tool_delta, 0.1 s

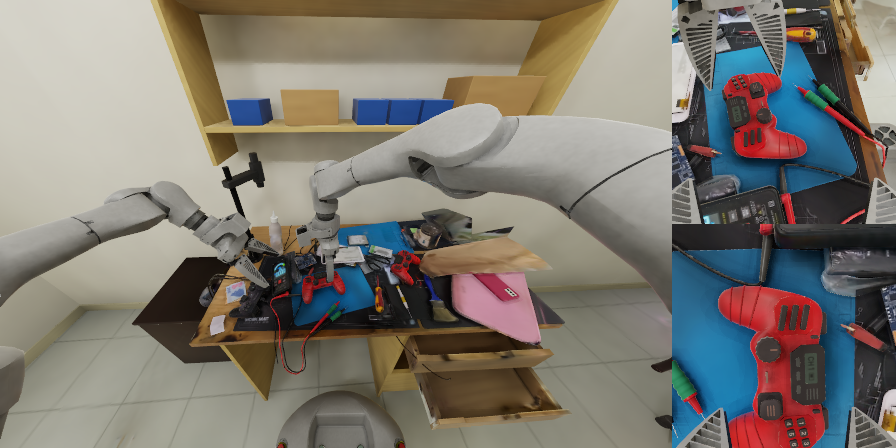R -31 551 479, 0 100 0, -26 0 97, 85. L -216 483 423, 64 77 1, 1 0 -100, 119. Base. Camera 647, 0 58 81, 100 0 0

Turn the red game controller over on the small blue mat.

R506501502499500497502 B500500500
